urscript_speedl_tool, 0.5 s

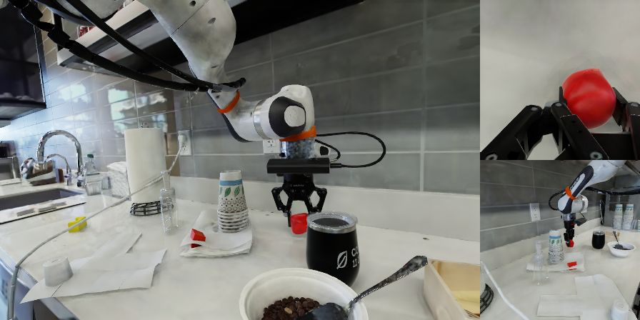R 143 230 599, 0 100 -1, -94 0 34, 42. Camera 268, -1 9 100, 100 6 0

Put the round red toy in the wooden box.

speedl(in_tool([0.077, -0.129, -0.078, 0.01, 0.00, -0.75]), a=5)
rq_move(247)
